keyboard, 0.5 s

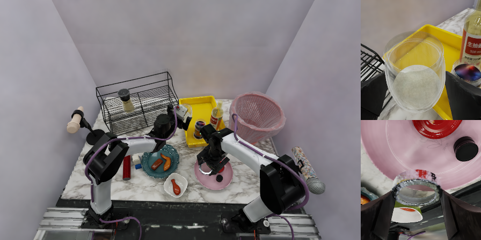R 127 766 322, -1 100 4, 67 3 -74, 68. L 21 658 579, 58 -1 82, 80 19 -56, 82. Camera 846, 0 78 63, 100 0 0

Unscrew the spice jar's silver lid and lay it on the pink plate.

R> d4 f49 s6 k3 e6 x41 L> d37 r7 w58 k4 l5 x40
